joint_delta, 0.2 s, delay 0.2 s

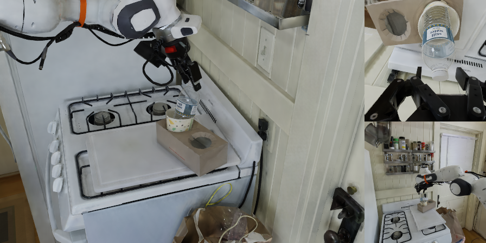R joints 3 41 -10 -64 0 125 3, 832 -79 247, 34 -13 -93, 14 99 -9, 61. Camera 202 -880 779, 50 67 -55, 81 -59 1

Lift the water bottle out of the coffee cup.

R495501507498507519489501
